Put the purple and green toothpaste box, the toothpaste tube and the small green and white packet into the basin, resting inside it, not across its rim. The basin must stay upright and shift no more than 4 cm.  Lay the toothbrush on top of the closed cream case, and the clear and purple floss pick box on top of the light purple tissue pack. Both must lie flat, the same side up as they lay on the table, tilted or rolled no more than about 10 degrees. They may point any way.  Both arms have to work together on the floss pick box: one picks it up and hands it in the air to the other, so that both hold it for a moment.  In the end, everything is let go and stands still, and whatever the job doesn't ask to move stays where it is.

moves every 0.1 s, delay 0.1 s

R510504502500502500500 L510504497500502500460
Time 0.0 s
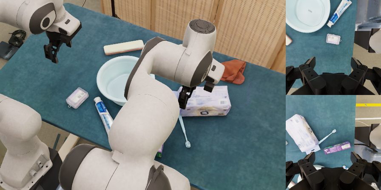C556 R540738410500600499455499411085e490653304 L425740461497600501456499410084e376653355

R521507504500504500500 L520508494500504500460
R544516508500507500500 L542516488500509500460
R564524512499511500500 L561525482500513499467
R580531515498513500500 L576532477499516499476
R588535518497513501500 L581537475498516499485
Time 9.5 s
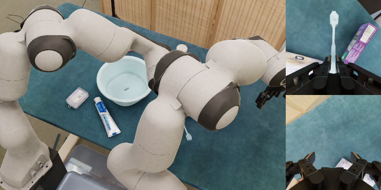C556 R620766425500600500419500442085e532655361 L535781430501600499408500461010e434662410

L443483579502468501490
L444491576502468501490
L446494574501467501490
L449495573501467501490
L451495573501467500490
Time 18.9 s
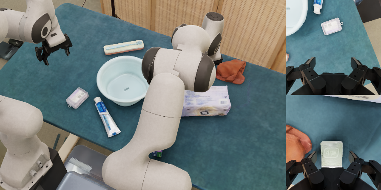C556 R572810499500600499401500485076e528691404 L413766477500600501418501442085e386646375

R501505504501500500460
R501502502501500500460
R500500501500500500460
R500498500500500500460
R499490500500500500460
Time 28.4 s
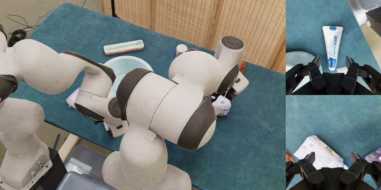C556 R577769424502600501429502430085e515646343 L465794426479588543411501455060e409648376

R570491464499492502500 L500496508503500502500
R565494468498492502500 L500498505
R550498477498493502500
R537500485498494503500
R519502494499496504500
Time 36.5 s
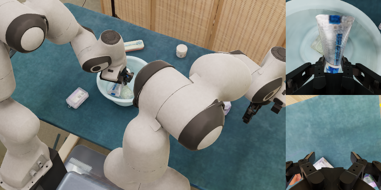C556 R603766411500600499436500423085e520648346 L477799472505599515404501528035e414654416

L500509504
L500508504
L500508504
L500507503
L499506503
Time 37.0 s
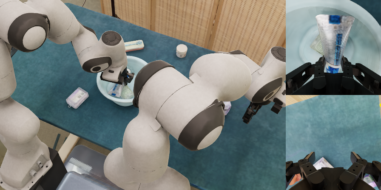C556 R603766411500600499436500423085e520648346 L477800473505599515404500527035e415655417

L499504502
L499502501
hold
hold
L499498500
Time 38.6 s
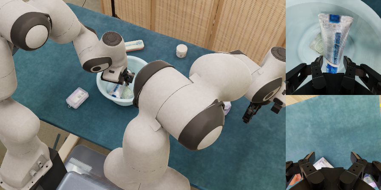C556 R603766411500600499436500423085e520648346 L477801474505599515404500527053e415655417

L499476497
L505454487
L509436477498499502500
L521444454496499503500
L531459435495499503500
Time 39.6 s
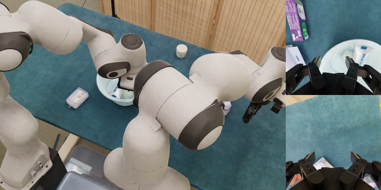C556 R603766411500600499436500423085e520648346 L501780439504599510403501524060e412649399

L555505422491495503500
L553511427490495503500
L550516432490495503500
L536525451492496504500
L525531469493496504500
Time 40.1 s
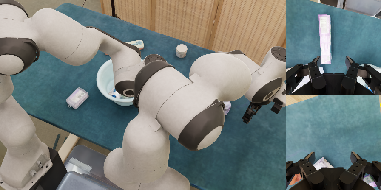C556 R603766411500600499436500423085e520648346 L517781415504600504402503521060e419651399

L513527486495498504500
L507520496497498503500
L505512501498499502500
L505507501
L505505500
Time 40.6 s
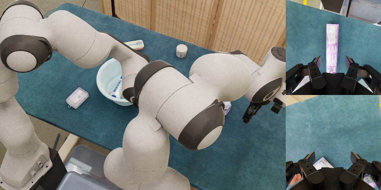C556 R603766411500600499436500423085e520648346 L520786412502600501402501519060e425654403

L504505500
L503505499
L501505499
L500503499
hold
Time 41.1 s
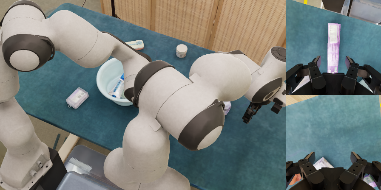C556 R603766411500600499436500423085e520648346 L521788412501600500402501519060e426655404

hold
L499498500
L499498500
L499498500
L499499500
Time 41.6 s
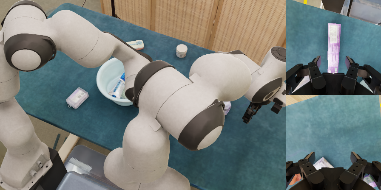C556 R603766411500600499436500423085e520648346 L521788412501600500402501519060e427655404

hold
hold
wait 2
L499511500
L499523500500501500500
L499534500
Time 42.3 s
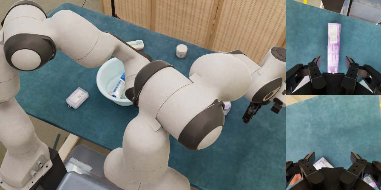C556 R603766411500600499436500423085e520648346 L521789412500600501402500519060e428656405

L500543499
L503542499
L504537498
L506528497
L507520498
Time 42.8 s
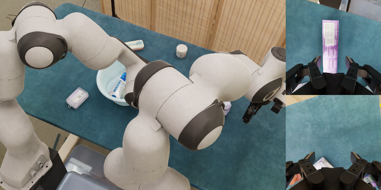C556 R603766411500600499436500423085e520648346 L519801412498600500402498520060e432660409

L508512498
L509508499
L508506499
L508505500
L507505499
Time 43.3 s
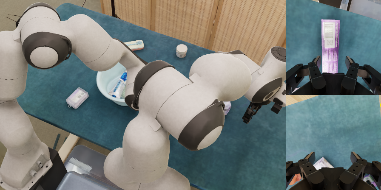C556 R603766411500600499436500423085e520648346 L519803412498600500402498520060e434662410

L507505499
L505505499500501498460
L504503499500501499460
L502502500500500500460
L501500501500500500460
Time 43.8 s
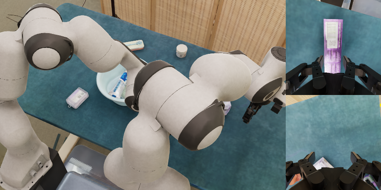C556 R603766411500600499436500423085e520648346 L520804411500600500402500520039e435662410

L501490501500500500461
L499481501500500500470
L498466501500500500470
L496451500500500501470
L493449499
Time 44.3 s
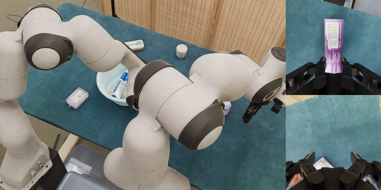C556 R603766411500600499436500423085e520648346 L523798412502600500402502519030e433660409

L490451499
L488465498
L486479498499501503490
L486489497498501503490
L485494497498501503490
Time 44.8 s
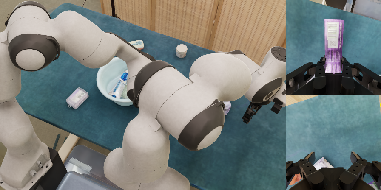C556 R603766411500600499436500423085e520648346 L524789413503600502402503519030e428657405

L485495497498501503490
L485495496498501503490
L487495497498501503490
L490495498
L494495500
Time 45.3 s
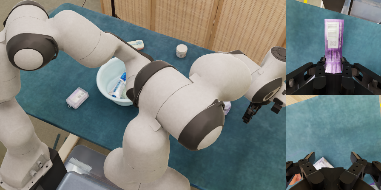C556 R603766411500600499436500423085e520648346 L521788412500600500402500520030e427656405

L498497500
hold
hold
L501502500
L501502500
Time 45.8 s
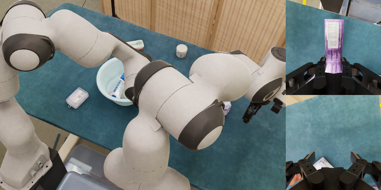C556 R603766411500600499436500423085e520648346 L520787412500600500402500520030e425654404

L502502500
L502501500
L502501500
L502501500
L502501500
L502501500
L501489501
L501477502
L493456517498501500490
L485437531496502501490
L473437554493502501490
L464444569492502502490
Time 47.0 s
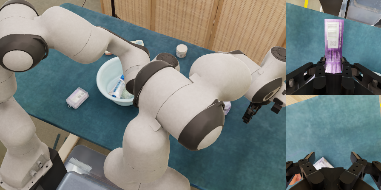C556 R603766411500600499436500423085e520648346 L517773420499600493402500520030e419652402

L457462579490502502490
L455478582488503503490
L456494581486503503490
L458504580485503503490
L463519576485503503490
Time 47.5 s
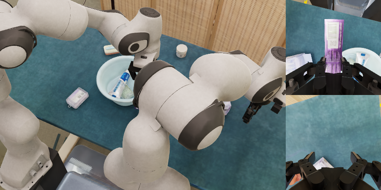C556 R603766411500600499436500423085e520648346 L499765448495598480403500522030e413651405

L468532574485503503490
L478548560488502502490
L486560548490502502490
L495559530494502503490
L501553519498503503490
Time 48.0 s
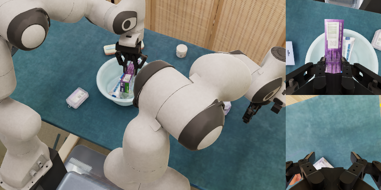C556 R603766411500600499436500423085e520648346 L487780468494593464403502523030e415657421

L505541513501503502490
L506530512503503501490
L505521511504502500490
L504516512504502500490
L503512511504502501490
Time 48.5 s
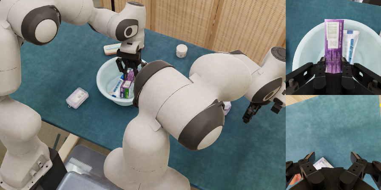C556 R603766411500600499436500423085e520648346 L488790469493592462403502523030e419663429

L503510511504502501490
L502509511504502501490
L502509510504502501490
L502509510504502501490
L502509510504502501490
L502508509504501501490
L502506506
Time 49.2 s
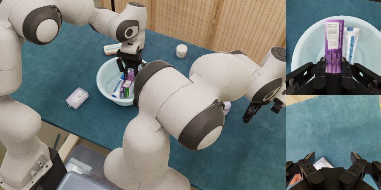C556 R603766411500600499436500423085e520648346 L489792471492593465403501526030e420663430

L501503503
hold
L500497500
L499497500
L499497500
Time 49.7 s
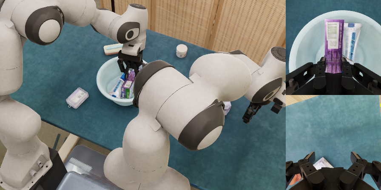C556 R603766411500600499436500423085e520648346 L489794472491593465403500525030e421664430

L499497500
L499497500
L498497500
L498497500
L498497499
L498498499
L498498499
L498499498
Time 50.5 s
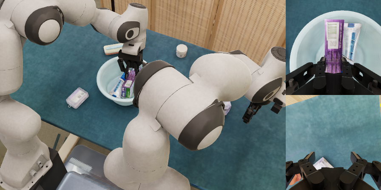C556 R603766411500600499436500423085e520648346 L489793472492594466403500525030e420664430

L498500498
L498500498
L498500498
R490499506502499502500 L498500498499500500522
R480497511503498504500 L498500498499500500522
R458494523506496508500 L498500498499500500522
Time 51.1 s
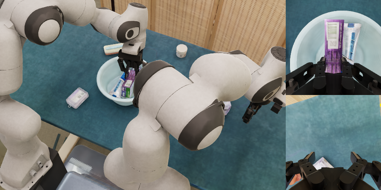C556 R602766412500600500436500423085e520647346 L489793472492594466403500525036e420664430

R439491533509493512500 L498500498499500500516
R424488539511491515500 L498489498499500500507
R417486541512489517500 L498478499
R415485540512489517500 L496455499499501500500
R415485540511489518500 L493435498
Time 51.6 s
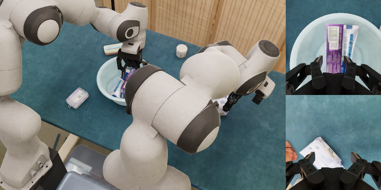C556 R575763428483598512444500417085e516646342 L487787472489593466403498525052e418661426

R416485539511489518500 L476430496499505499500
R417486540511489518500 L461433493498508498500
R424487537510489517500 L441455489496512497533
R430488534509490516500 L426478484495514497533
R445490526507491513500 L417494481495515498530
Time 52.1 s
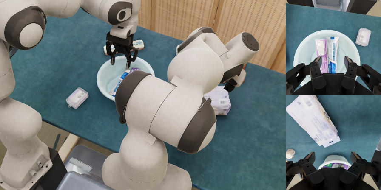C556 R549759441464591519452499412085e513646341 L472768472484593466407497535063e410653415

R458491521506493510500 L413502480495516498522
R475493513504495507500 L414506481496517499513
R487495508503497505500 L414508484497518499505
R494496505502497504500 L431530487499515499500
R496496504502498503500 L448552491500512499500
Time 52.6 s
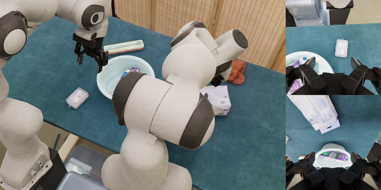C556 R539758446458588520456499410085e513646342 L438772465477590463415500553085e403648406

R496497504502498503500 L471567495501509498500
R496497504502498503500 L488574498501507498500
R497497504501498503500 L499564502500505498500
R499498503 L505553506500503498500
R502499503 L506534509
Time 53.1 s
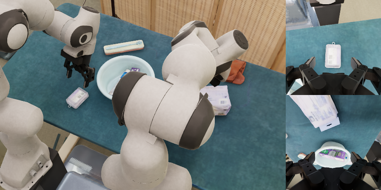C556 R538756446455587521457500409085e513646342 L431792462475590464418500558085e403649410

R503501502 L507520511
R503502501 L506511511
R501503501 L507506512
R500503501 L507505512
L507505512
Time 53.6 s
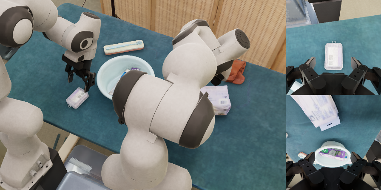C556 R538757446454587521458499409085e513646343 L431795462475590464419501558085e404651415

L506505510
L504505506
L503505503
L501503501
hold
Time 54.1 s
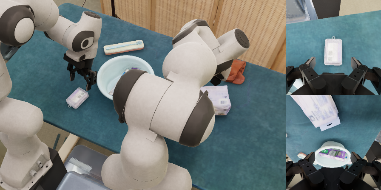C556 R538757447454587520458499409085e513646343 L433796464476591465419501558085e404652416

hold
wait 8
L496509495
L492520491
L490531487
L489540484
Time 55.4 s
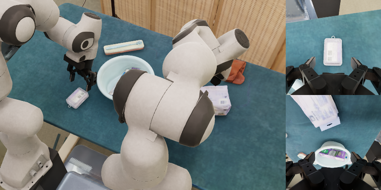C556 R538757447454587520458499409085e513646343 L431799464476591466419500558085e405653418

L491539485
L493534488
L496526491
L498520494
L499513496
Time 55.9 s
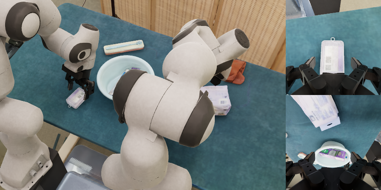C556 R538757447454587520458499409085e513646343 L429809460476590465419501558085e406655423

L500509497
L500507497
L500506498
L500506497
L499505497
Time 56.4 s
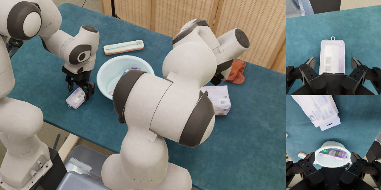C556 R538757447454587521458499409085e513646343 L429810460476591465419501558085e406656425

L499504498500500500460
L500502499500500500460
L500500500500500500460
L501499500500500500460
L501491500500500500460
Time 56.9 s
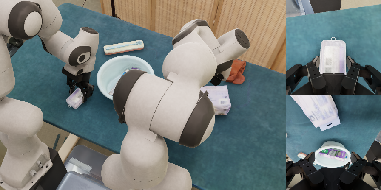C556 R538757447454587520458499409085e513646343 L428811459476591465419501558057e406656425

L501483500500500500460
L500470500500500500460
L500457500500500500460
L500454497
L501455495
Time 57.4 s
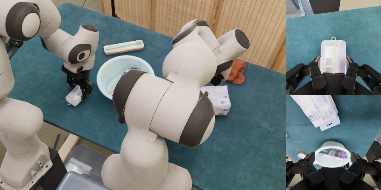C556 R538757447454587520458499409085e513646343 L428806461475591467419499558057e405654422

L502466492
L501477490497501499490
L501486489497501499490
L501490489496500498490
L502491490496500498490
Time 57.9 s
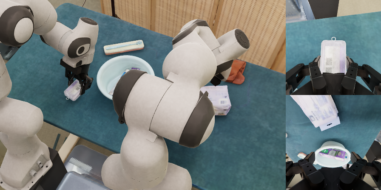C556 R538757447454587521458499409085e513646343 L428800462474591468419497558057e404651415

L502491491496500498490
L502491493
L501492496
L500495498
L499498499
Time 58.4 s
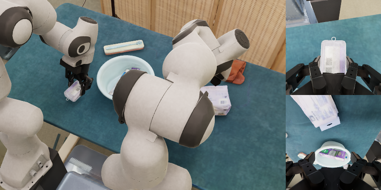C556 R538757447454587521458499409085e513646343 L429797459476591465419501558057e403651414

hold
L498502500
L499502501
L500502501
L501501501
